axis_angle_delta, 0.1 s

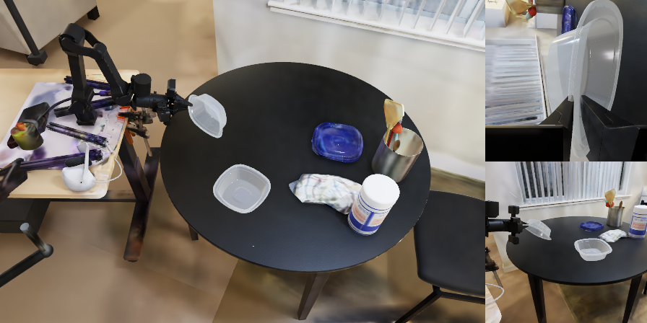R 410 1 160, 96 9 -25, -25 -4 -97, 5. Camera 623 -980 1077, -1 62 -79, 100 1 0

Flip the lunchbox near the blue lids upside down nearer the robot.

position: -0.2 0.0 -0.7; rotation: 0.96 -0.17 -0.23 2.2; gripper: 0.0
